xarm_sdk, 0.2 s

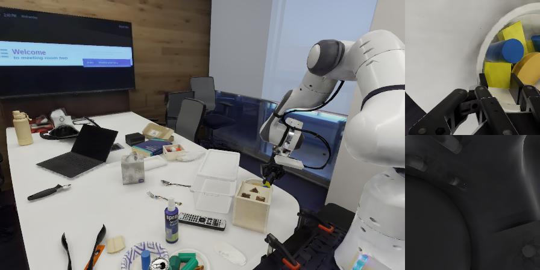R 492 -334 75, 14 21 -97, 56 79 25, 32. Camera -31 578 669, 71 -62 -33, -65 -76 3
arm.set_servo_cartesian([492.2, -333.5, 75.3, 165.2, -0.4, 144.4])
arm.set_gripper_position(312)

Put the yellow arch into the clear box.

arm.set_servo_cartesian([476.8, -336.0, 106.8, 165.2, -0.2, 144.3])
arm.set_gripper_position(2)
